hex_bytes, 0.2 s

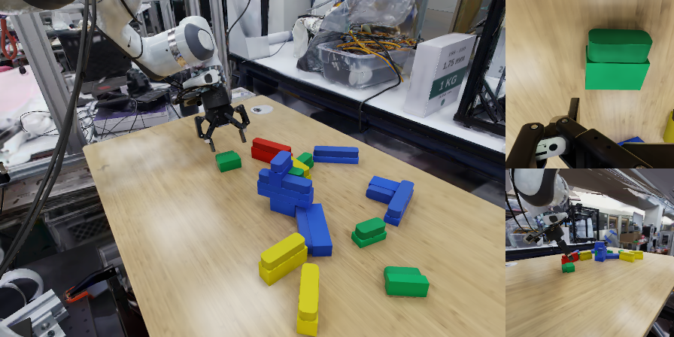R -94 426 765, 21 90 -38, 91 -4 41, 87. Camera 494, -4 55 83, 100 6 0

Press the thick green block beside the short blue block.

8397FB86880D804812035
